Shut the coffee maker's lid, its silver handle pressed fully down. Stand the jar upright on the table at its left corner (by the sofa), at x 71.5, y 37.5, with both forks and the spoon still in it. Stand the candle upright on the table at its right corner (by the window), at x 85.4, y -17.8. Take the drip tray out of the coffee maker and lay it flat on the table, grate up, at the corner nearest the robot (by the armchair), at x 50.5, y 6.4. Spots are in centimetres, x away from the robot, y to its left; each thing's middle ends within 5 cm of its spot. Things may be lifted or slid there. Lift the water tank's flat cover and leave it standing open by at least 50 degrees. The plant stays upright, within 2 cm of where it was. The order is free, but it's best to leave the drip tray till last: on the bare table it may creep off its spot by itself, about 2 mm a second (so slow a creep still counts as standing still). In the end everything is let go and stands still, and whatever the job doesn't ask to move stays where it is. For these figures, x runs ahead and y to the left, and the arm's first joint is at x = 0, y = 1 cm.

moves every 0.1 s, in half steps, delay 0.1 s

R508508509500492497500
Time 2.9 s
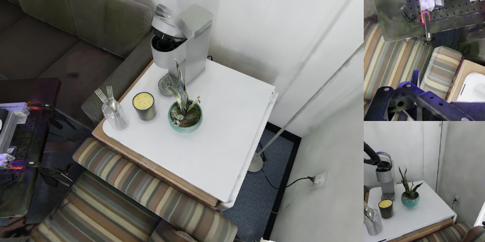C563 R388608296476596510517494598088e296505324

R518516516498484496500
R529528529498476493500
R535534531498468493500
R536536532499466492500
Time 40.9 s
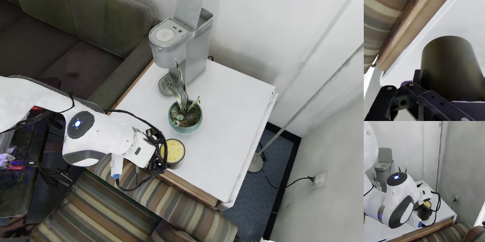C563 R491676303551586505491500600083e383545300

R563508469500496500490
R566510474
R567508477
R567506480
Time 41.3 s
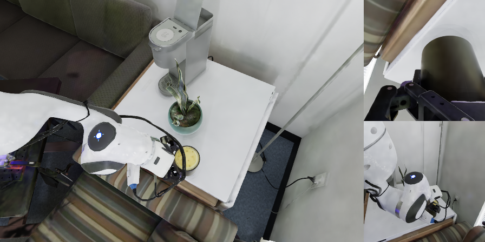C563 R503678297551586506489500599083e385554294

R569506484502498501490
R566508484
R561508485
R543506489501498498490
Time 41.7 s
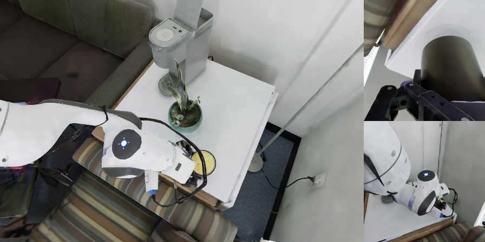C563 R516679294550586506488500599083e388565292

R534508495
R529510494
R529510491
R522508497
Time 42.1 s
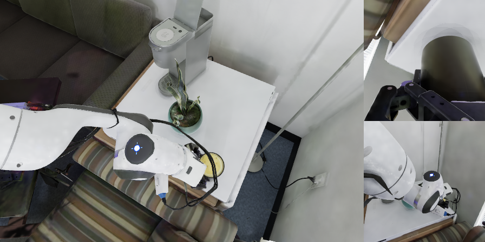C563 R523681292551586507487500599083e390572293

R511510498
R505514496
R505516496
R505514496
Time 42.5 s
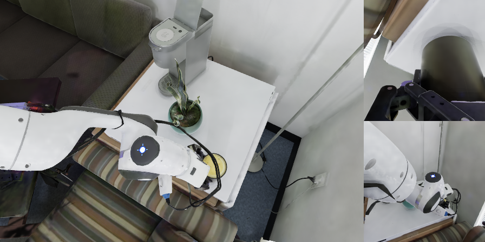C563 R525683292551586507487500599083e391576294

R506510499
R504508498
R502508497
R501506498502500501514
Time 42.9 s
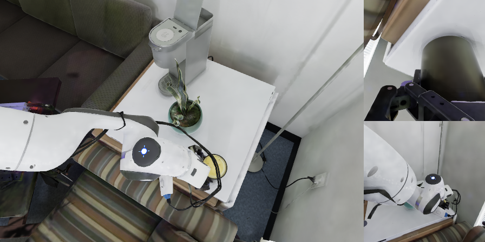C563 R525685292551586507487500599083e391579294

R500508497502500501505
R500508497502500501505
R498508499
R497510498
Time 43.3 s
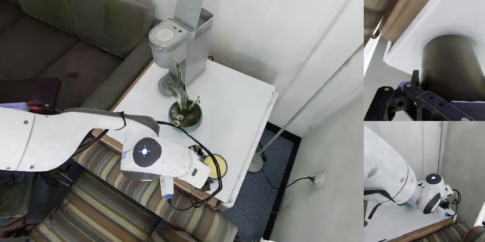C563 R526685292551586507486500599088e391579294

R497510498
R498506499
hold
hold
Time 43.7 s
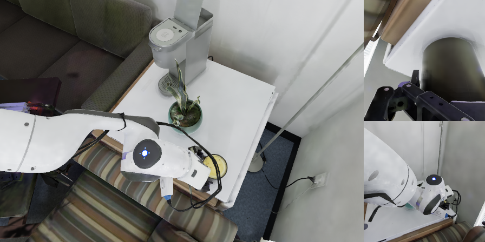C563 R526686292551586508487499599088e391580294

hold
hold
R478490496
R458478493
R438466494
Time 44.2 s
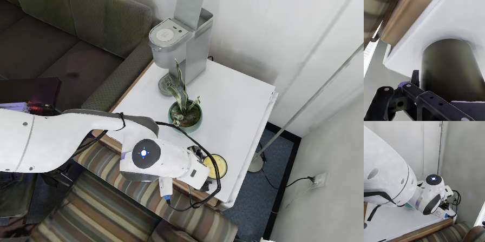C563 R524685292551586508486499599088e390577293

R434466498
R436480520498498499460
R439492535500496497460
R447502548501496496460
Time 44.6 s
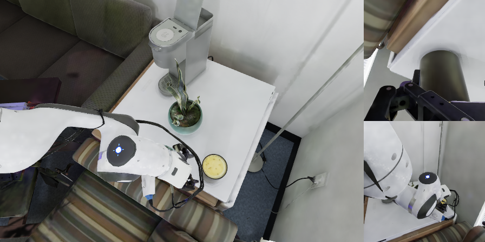C563 R511679293551586508485500599080e386562290

R453504547501496496460
R454504548501496496460
R455502551501494496460
R455502551501494496460
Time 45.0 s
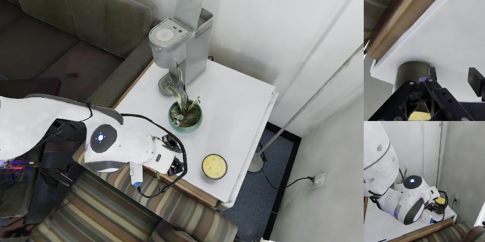C563 R501680304553584511481499598043e385556293

R456502552501494496461
R458502553500492497471
R459502555500492497479
R462500554501492496489
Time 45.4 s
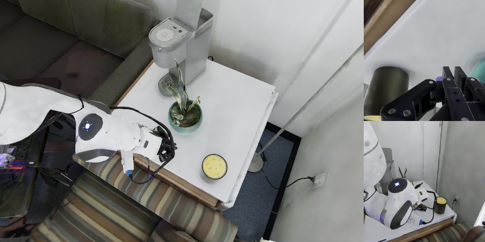C563 R493681315554583514475500597007e386552299

R464500555501492496500
R464500555502490497500
R467498555501488496500
R470500557501488496500
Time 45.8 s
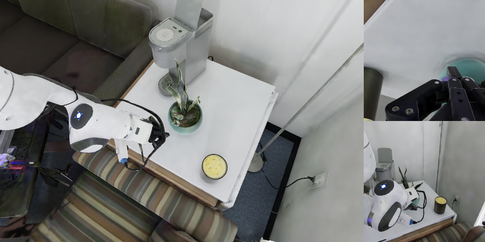C563 R486682327555581519468500595000e387550304

R474500563502490497500
R481498566502490497500
R484498562501490496500
R486500562502490494500
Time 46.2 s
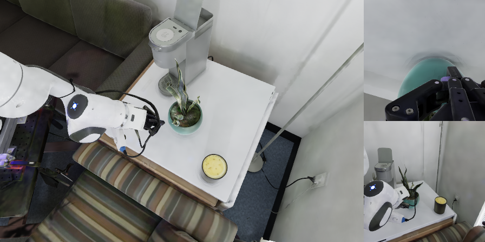C563 R481682341555579525460499592000e388550309

R488502563504492495500
R494504562502492497500
R498502563501490496500
R500500567502492494500e508512519
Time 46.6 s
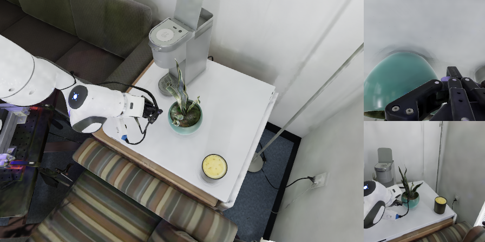C563 R479682355556577530453500588000e390551315

R501502566504492495500e510516517
R502504564504492495500
R506500562504492495500
R506502566502494497500
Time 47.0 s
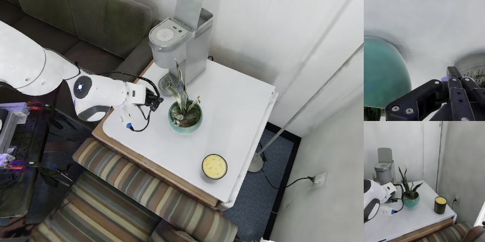C563 R480683369556575535447500585000e392554320

R505502564502494497500
R505500536e506512509
R505502526502498497500
R504502528502496497500
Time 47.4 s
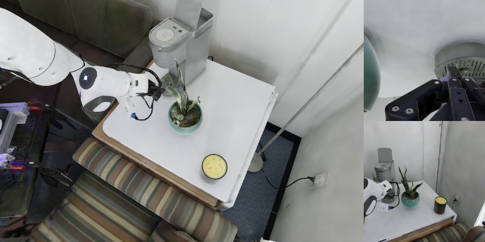C563 R481683380556573538444500583000e393556326

R504502538
R505500531
R502500511
R501500508501498498500e502506494
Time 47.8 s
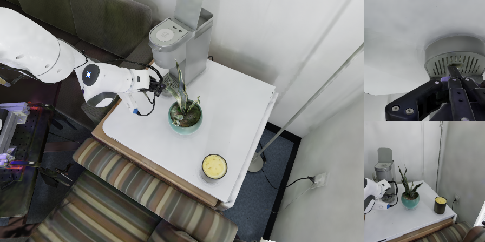C563 R481683386556572540442500582000e394559328

R500502510e503508492
R501500516
R501500516500498500500
R502498517
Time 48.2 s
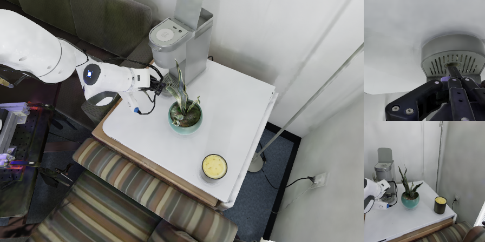C563 R482683389556572541441500581000e394560327

R502500514501498498500
R501502508
R499502504
hold
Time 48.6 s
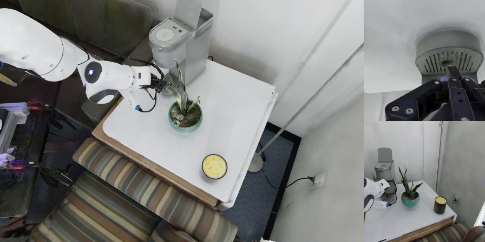C563 R482684391556571542440500580000e395560328

hold
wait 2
R513506512
R528516523
R533524527
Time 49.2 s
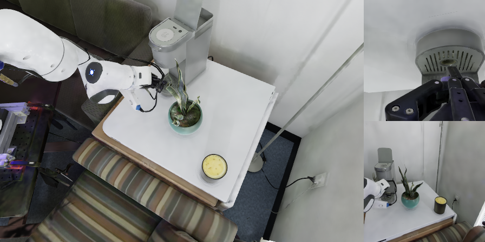C563 R483684392556571542440500580000e395562329

R526524522
R514522508
R509522502
R496514492499502502500
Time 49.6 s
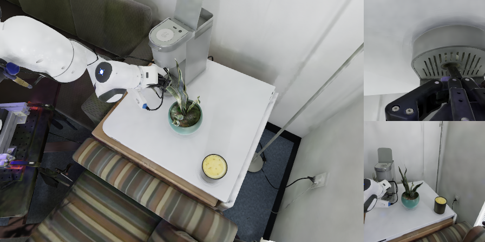C563 R488689396556571542440500580000e396567331

R488506486
R473504470496504505500
R461506456494506508500
R451510449493508510500
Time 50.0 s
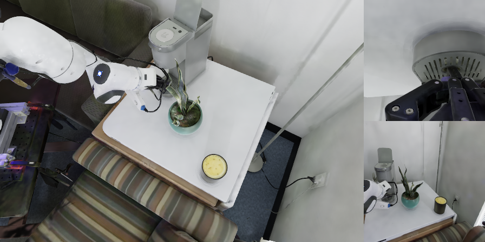C563 R485689392556572541442500581000e396566331

R453504455494506508500
R452508454496506509500e491470488
R449510447494508511500
R446510445492508511500
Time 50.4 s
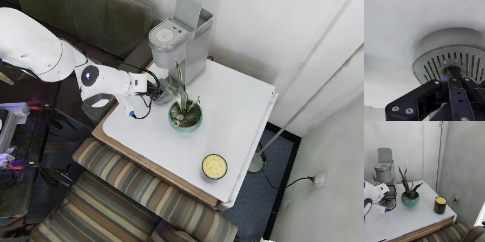C563 R476690382554577535446499584000e394559330

R444508448492506511500
R444508451493508512500e486466492
R448506446493508512500
R451502449492506511500
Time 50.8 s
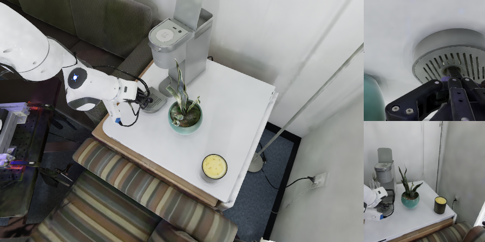C563 R465691372549582528451499587000e391552328

R448502449492506514500
R448502449493508512500
R453500453493508512500
R469502472497504508500
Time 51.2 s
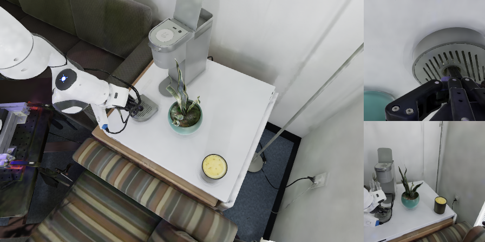C563 R455691361543588522455500589000e388545326

R475500479497504508500
R476502475498504506500
R473500473497504508500
R477502478498502506500
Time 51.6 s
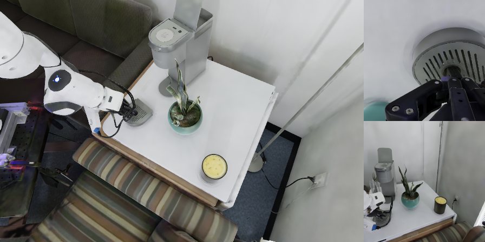C563 R450691356539590519458499591000e386542326

R487502488
R488500489498502503500
R488500489
R487500488498502503500
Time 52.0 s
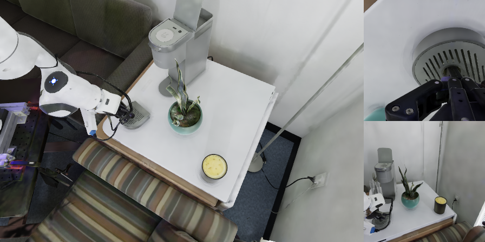C563 R447691353537591517459499591000e385540324

R488502489499502504500
R488502489
R490500490498502503500
R492502497
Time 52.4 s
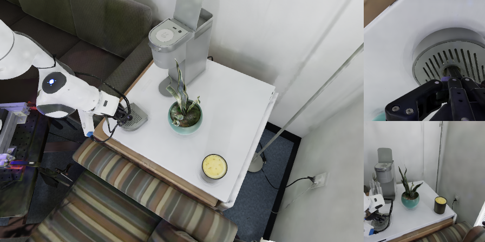C563 R445691350536592516460499592000e385539324

hold
hold
hold
hold
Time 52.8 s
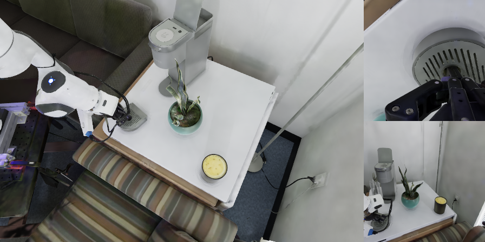C563 R444691350536592516460500592000e384538325

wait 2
R498480499
R498460499
R488434496500500503540
R476428492500500507540
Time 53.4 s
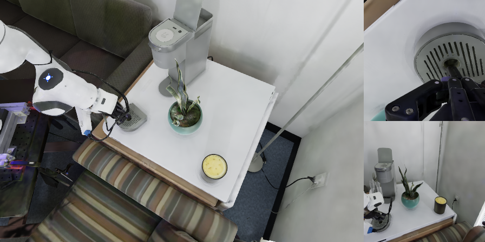C563 R444686350535592515461500592001e381534325

R466420485497500508540
R464414485496500509540
R464420488497498508540
R470430487497498508540
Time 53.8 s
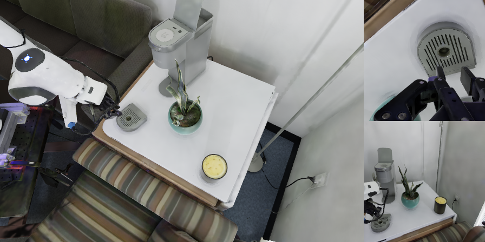C563 R438670348530595513460500592033e366519324

R477456488498500506540
R484468495499500504540
R492484501500500503533
R497494498500500500524
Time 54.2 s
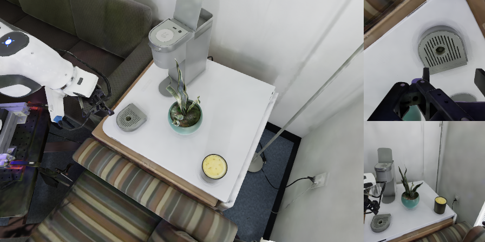C563 R434661346526596512460500592068e354512322

R500500500500500500516
R500500500501500498507
hold
hold
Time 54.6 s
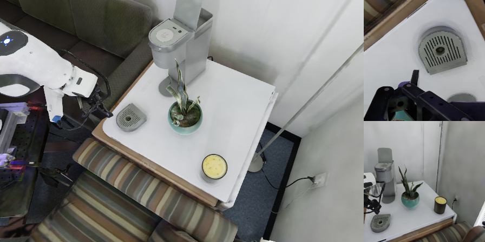C563 R434660346526596512461499592088e353511322

hold
hold
hold
hold
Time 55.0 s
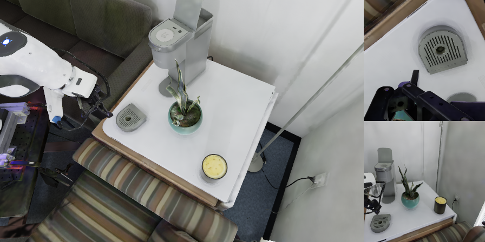C563 R434660346526596512460499592088e353511322

hold
hold
hold
hold
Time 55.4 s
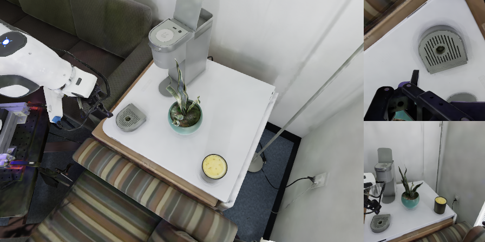C563 R434660345526596512460499592088e353511321

hold
hold
hold
hold
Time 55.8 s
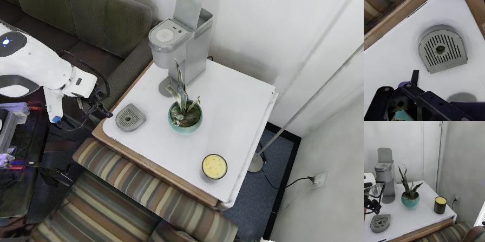C563 R434660346526596512460499592088e353511321

done
